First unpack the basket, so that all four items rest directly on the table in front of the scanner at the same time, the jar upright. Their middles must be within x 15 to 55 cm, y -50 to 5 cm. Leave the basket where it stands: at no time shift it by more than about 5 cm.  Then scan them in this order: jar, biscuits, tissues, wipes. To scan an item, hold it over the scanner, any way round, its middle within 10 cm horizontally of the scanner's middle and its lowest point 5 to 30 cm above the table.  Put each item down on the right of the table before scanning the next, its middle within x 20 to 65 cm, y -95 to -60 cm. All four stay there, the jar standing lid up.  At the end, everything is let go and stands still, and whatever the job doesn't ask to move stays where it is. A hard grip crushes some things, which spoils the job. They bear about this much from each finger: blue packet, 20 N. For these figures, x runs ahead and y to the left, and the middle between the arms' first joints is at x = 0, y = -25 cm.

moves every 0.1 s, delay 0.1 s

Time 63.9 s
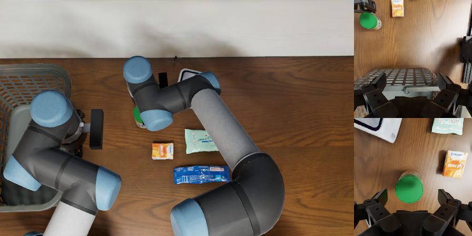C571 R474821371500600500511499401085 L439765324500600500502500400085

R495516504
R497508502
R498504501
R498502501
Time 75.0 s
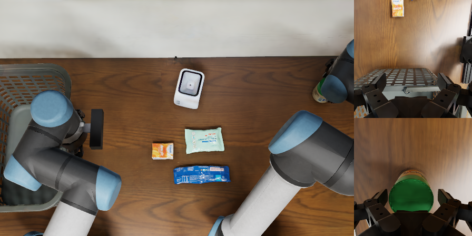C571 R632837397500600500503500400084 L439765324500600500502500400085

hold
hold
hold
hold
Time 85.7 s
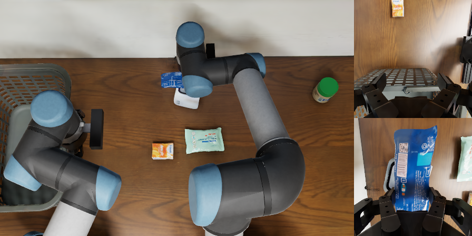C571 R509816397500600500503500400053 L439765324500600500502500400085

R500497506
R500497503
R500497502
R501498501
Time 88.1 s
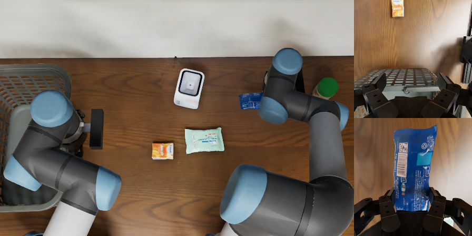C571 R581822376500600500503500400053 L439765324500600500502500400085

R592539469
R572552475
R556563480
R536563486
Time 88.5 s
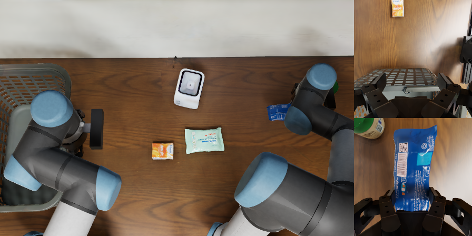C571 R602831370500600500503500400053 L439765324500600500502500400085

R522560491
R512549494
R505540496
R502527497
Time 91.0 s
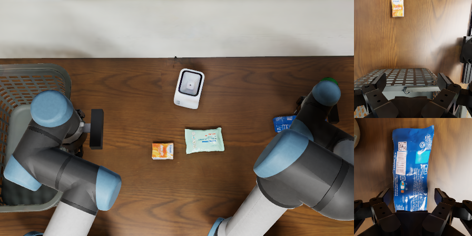C571 R607845367499600500503500400073 L439765324500600500502500400085

R440448488500500502500
R421455483500500503500
R405469479500500504500
R396481477500500504500
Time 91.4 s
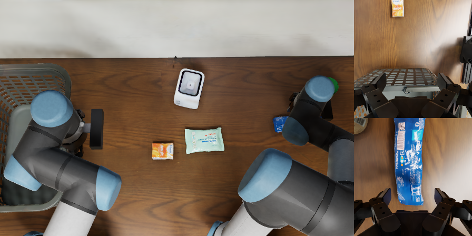C571 R592833364498600500503500400073 L439765324500600500502500400085

R391489476500500505500
R389494475500500505500
R388497474500500505500
R388498474500500505500
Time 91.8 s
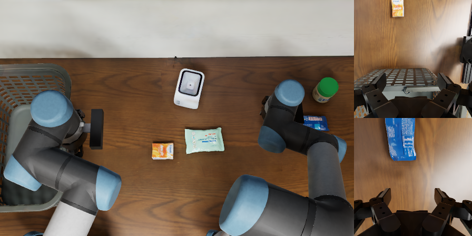C571 R567831359494600500503500400073 L439765324500600500502500400085

R388498474500500505500
R388498474500500505500
R388498474500500505500
R388498474500500505500
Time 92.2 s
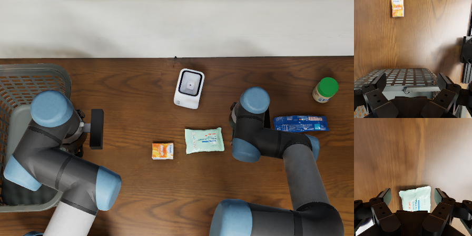C571 R540831354490599500503500400073 L439765324500600500502500400085

R388499474500500504500
R388499474499500504500
R392501475499500504500
R396503477500500504500
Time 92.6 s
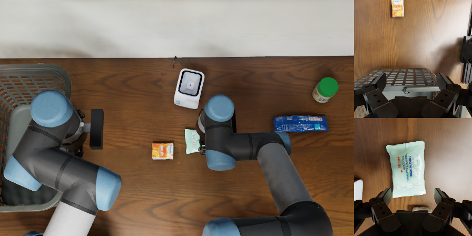C571 R513830348487599500502500400073 L439765324500600500502500400085

R413508481500500504500
R428513485500500504500
R451511490
R469508494
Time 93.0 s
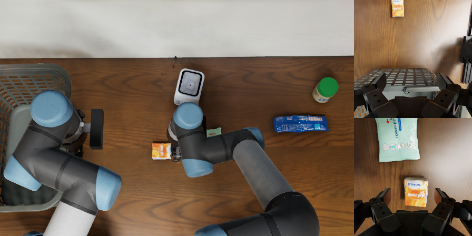C571 R493833343484599499502500400073 L439765324500600500502500400085

R483505497
R491502499
R495501500
R497500501
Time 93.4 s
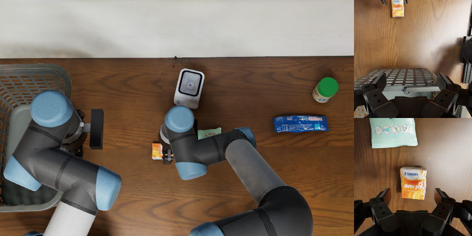C571 R489834342483598499502500400073 L439765324500600500502500400085

hold
hold
hold
hold
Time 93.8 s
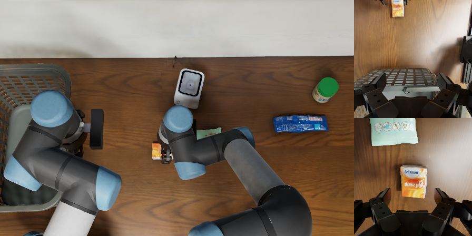C571 R489834343482598500502500400073 L439765324500600500502500400085

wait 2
R499510498500501499500
R497520496500503499500
R497531496500503499500
R497540496
R498539496
R499536497
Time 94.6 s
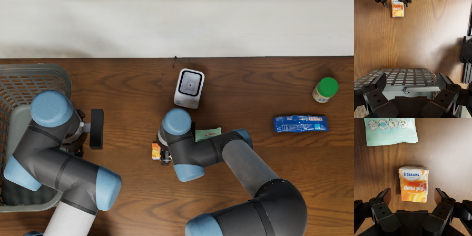C571 R488841343483599500500500400073 L439765324500600500502500400085

R500526497
R500517497
R500510497500500500460
R500506497500500500460
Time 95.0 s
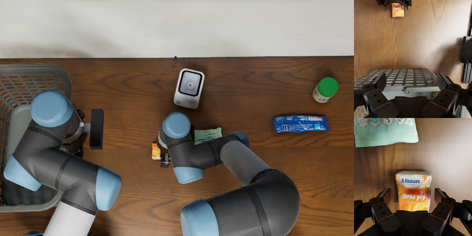C571 R488846342483599500500500400073 L439765324500600500502500400085

R500504497500500500460
R500502498
R500500499499500500469
R500499499499500500481
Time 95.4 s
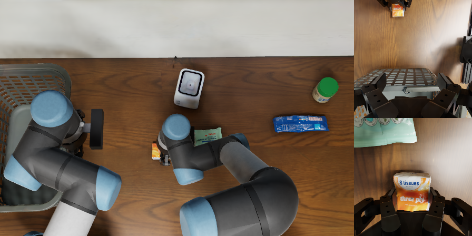C571 R488848342483599501500501400047 L439765324500600500502500400085

R501499499499500500486
R501499500500500500486
R501499500500500500486
hold
hold
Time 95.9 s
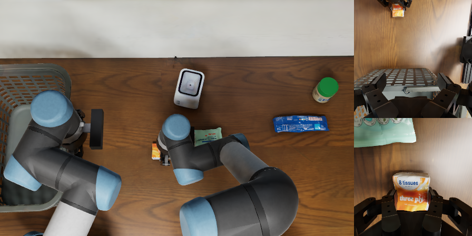C571 R488848342483599500500500400047 L439765324500600500502500400085

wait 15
R501485501
R501471501
R503447508
R505427517
R512418537
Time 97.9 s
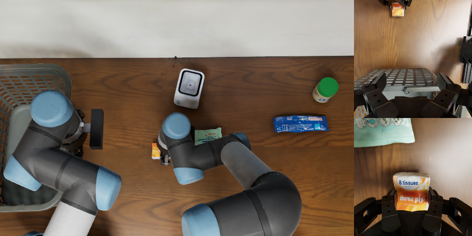C571 R488841342483599500500500400047 L439765324500600500502500400085

R519415555
R527428575
R533442589
R537457599
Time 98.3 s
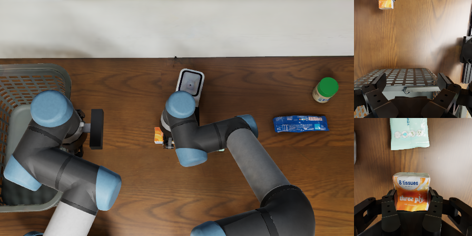C571 R493823355483599500500500400047 L439765324500600500502500400085

R540468605
R540476605
R539481602
R534485588
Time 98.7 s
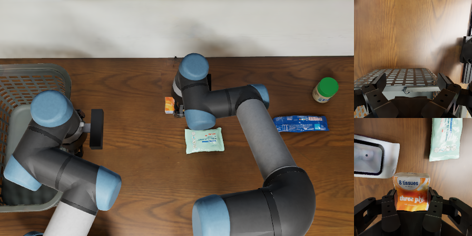C571 R502817379483599500500500400047 L439765324500600500502500400085

R529487575
R520490552
R513492534
R508494519
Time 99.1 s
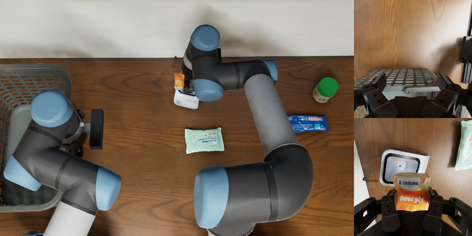C571 R508815395483599500500500400047 L439765324500600500502500400085

R505495511
R503495506
R502495504
R501496503
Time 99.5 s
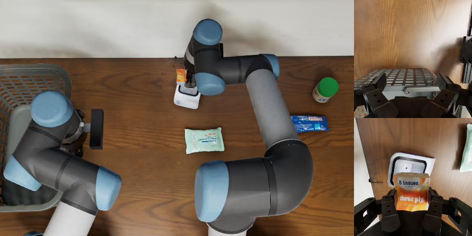C571 R509815398483599500500500400047 L439765324500600500502500400085

R501497501
hold
hold
hold
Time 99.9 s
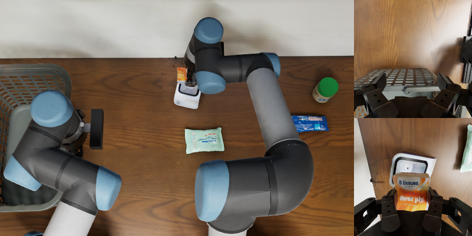C571 R509814398483599500500500400047 L439765324500600500502500400085

hold
R513501499
R526502499
R549504499
R568506498
R585507497
R597508497500499500490
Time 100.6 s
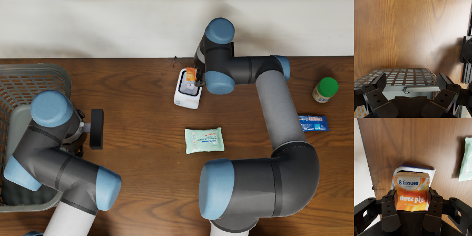C571 R522815398483599500500500400047 L439765324500600500502500400085

R604509496
R608509496
R610510496
R611510495
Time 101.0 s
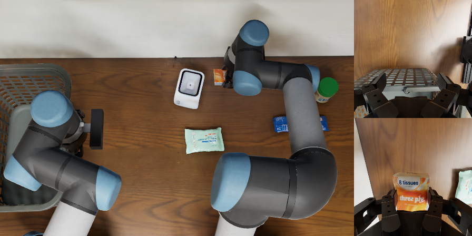C571 R547816398483599500501500400047 L439765324500600500502500400085

R611510495500499500490
R611511495
R609517495
R608525495499498500490
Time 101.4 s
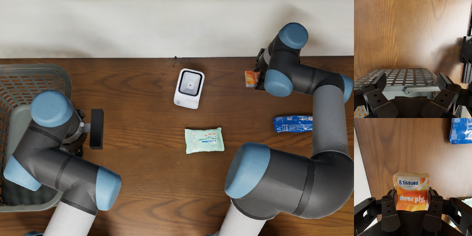C571 R573819397483599501501501400047 L439765324500600500502500400085

R595537496
R583547497
R563557497
R547564498
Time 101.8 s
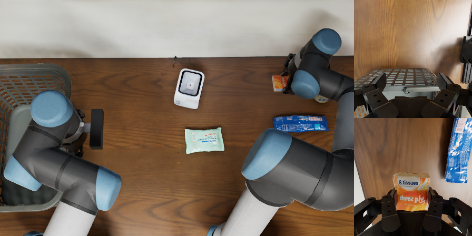C571 R595827396483598500502500400047 L439765324500600500502500400085

R530559499
R518554498
R509544498
R504536498
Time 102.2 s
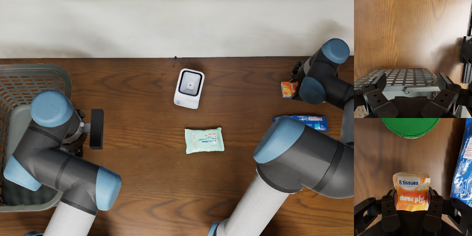C571 R603840396483599500503500400046 L439765324500600500502500400085

R502526498
R500518498
R500511498499500500527
R499508498499500500528
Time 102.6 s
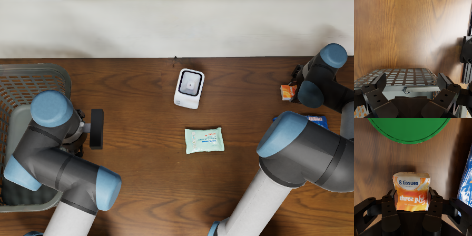C571 R603845396483599500503500400046 L439765324500600500502500400085

R499505498500500500528
R499503498500500500528
R499501499500500500523
R500499499500500500509
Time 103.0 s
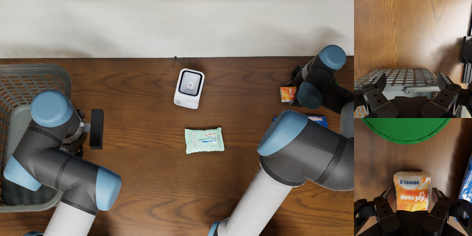C571 R603847396483599500503500400074 L439765324500600500502500400085

hold
R500498500
R500498500
R500498501
R500498501
R501498501
R501498501
R501498501
R501498501
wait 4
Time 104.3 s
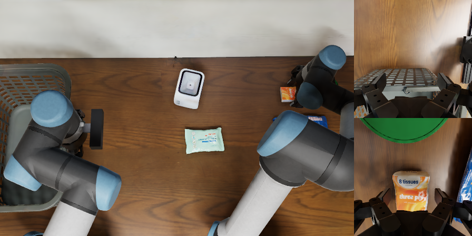C571 R603846395483599500503500400074 L439765324500600500502500400085

hold
R498488499
R496475498
R482460490500500499511
R469448483500500498511
R448452471500500497511
R431460461500499496511
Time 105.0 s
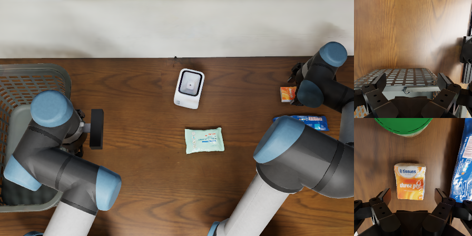C571 R599836393484599500503500400080 L439765324500600500502500400085

R418475453500499495505
R410487448500499495500
R406496445500499494500
R405501444500499494500
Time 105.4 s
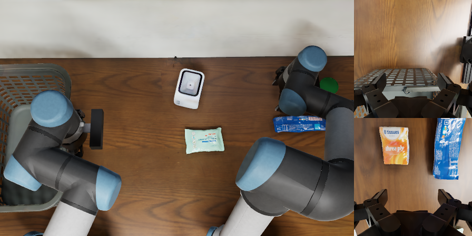C571 R579830383488599500503501400085 L439765324500600500502500400085

R404504443499499494500
R404505442499499494500
R404506442499499494500
R404507442500499495500
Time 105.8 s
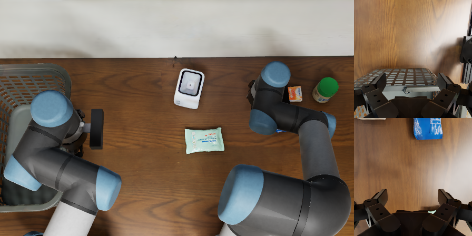C571 R557830370493600500504500400085 L439765324500600500502500400085

R408509444500499495500
R413510447500499495500
R428514455500499495500
R441518463500499496500
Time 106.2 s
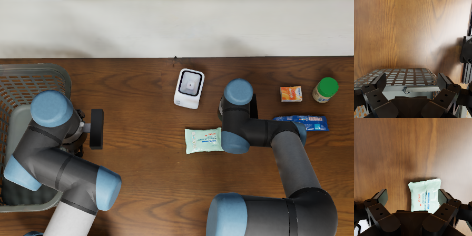C571 R535832358497600500505500400085 L439765324500600500502500400085

R461516474500499497500
R476512483
R487509489
R493506493
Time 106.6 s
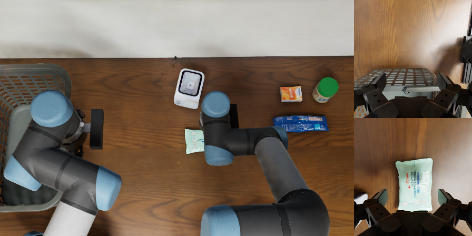C571 R526834353500600501506501400085 L439765324500600500502500400085

R496505495
R498505496
R499504496
R500503497
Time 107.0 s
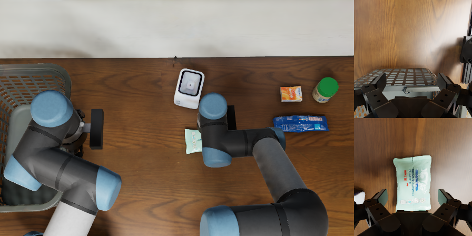C571 R525835352500600500506500400085 L439765324500600500502500400085

R500502498
hold
hold
hold
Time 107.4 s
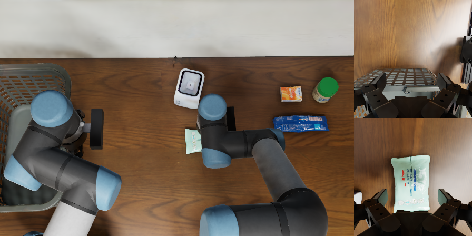C571 R525836352500600500506500400085 L439765324500600500502500400085

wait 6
R501510502500501500500
R501521503500502500500
R501531503
R501539501
R501538500
R500535499
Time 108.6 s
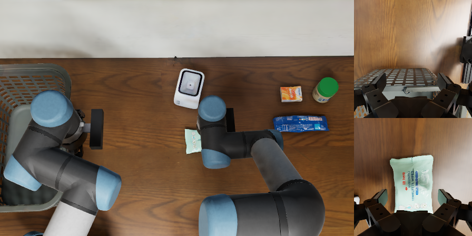C571 R525843353500600500504500400085 L439765324500600500502500400085

R500525498
R500516498
R500510498500501500462
R500506498500501500462
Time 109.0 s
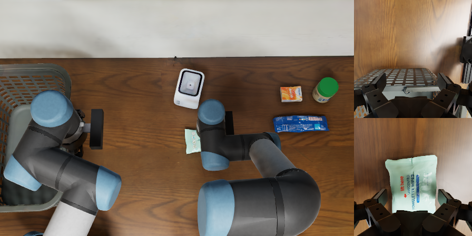C571 R525848353500600500504500400085 L439765324500600500502500400085

R500504498499501500462
R500502498
R500502498499500500471
R500501499499500500481
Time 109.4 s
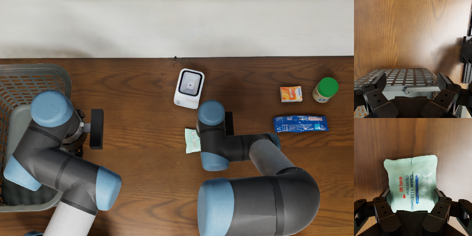C571 R525849353500600500503500400064 L439765324500600500502500400085

R500498499499500500483
R500498499499500500483
R500498499500500500483
hold
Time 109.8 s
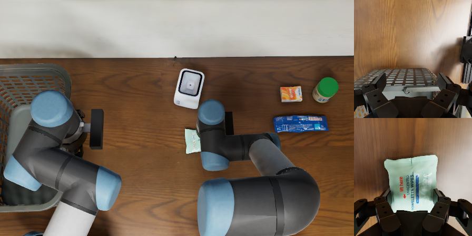C571 R525849352500600500503500400064 L439765324500600500502500400085

hold
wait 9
R500486501
R500471501
R497447509
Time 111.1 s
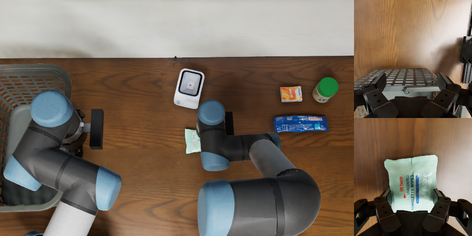C571 R525847352500600500503500400064 L439765324500600500502500400085

R494427518
R487419539
R480417557
R473431577
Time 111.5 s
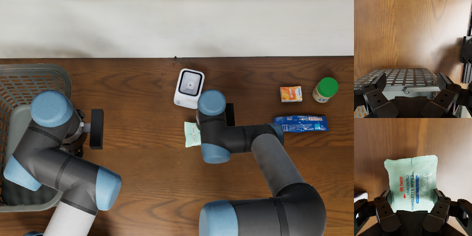C571 R523831358500600500503500400064 L439765324500600500502500400085

R467445592
R465460598
R463472601
R468481589
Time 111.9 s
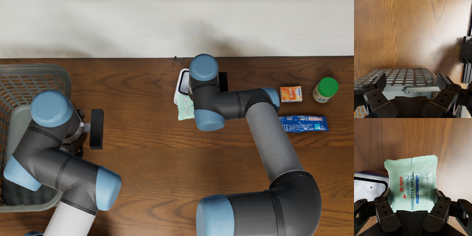C571 R516818379500600500503500400064 L439765324500600500502500400085

R472488576
R480493553
R487496534
R492499519
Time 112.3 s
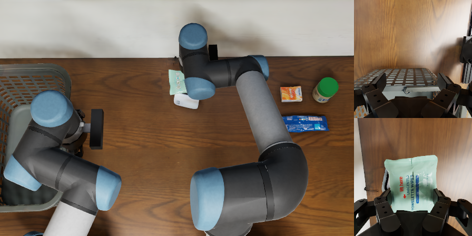C571 R510814396500600500503500400064 L439765324500600500502500400085

R496500510
R498501505
R498501503
R499501502
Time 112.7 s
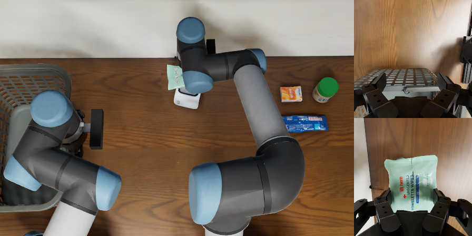C571 R509814398500600500503500400064 L439765324500600500502500400085

hold
hold
hold
hold
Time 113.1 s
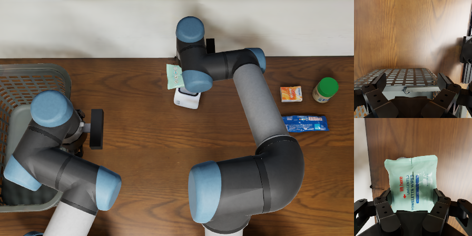C571 R510815398500600500503500400064 L439765324500600500502500400085

hold
R512501492
R525502485
R546503473
R564504463
R580505454
R590506448
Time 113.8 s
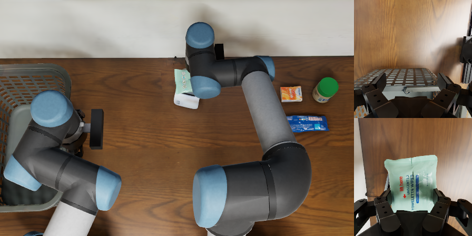C571 R520816392500600500504500400064 L439765324500600500502500400085

R596506443
R599507441
R600507440
R601507439
